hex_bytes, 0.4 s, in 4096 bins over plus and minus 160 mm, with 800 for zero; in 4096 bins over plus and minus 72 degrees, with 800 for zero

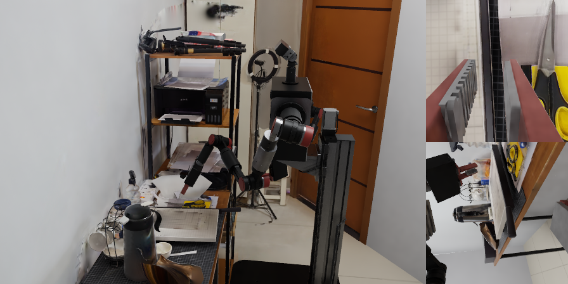R 243 885 1949, -87 17 -46, 15 98 8, 70. L -136 878 1741, -46 88 5, 12 0 99, 17. Camera 1005, 0 34 94, 100 0 0

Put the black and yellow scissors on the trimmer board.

8008008008008008000037698D083F800800800BAC
